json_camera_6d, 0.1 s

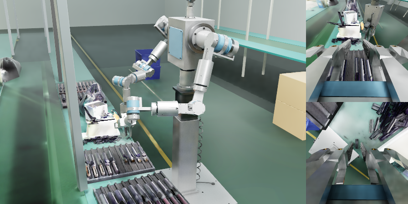R -164 214 2013, 1 94 35, -90 -14 41, 23. L -182 138 1742, -26 19 95, 95 -11 28, 35. Base. Camera 920, 0 -94 -34
{"right": {"position": [-0.164, 0.214, 2.013], "rotation": [-0.434, 0.315, -0.844, -0.901, -0.143, 0.410], "gripper": 0.023}, "left": {"position": [-0.182, 0.138, 1.742], "rotation": [-0.159, -0.976, 0.151, 0.953, -0.112, 0.280], "gripper": 0.035}, "base": [0.000, 0.000, 0.000]}

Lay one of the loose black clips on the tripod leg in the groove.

{"right": {"position": [-0.164, 0.215, 2.014], "rotation": [-0.435, 0.314, -0.844, -0.900, -0.143, 0.411], "gripper": 0.022}, "left": {"position": [-0.182, 0.138, 1.742], "rotation": [-0.161, -0.975, 0.150, 0.953, -0.114, 0.280], "gripper": 0.036}, "base": [0.000, 0.000, 0.000]}
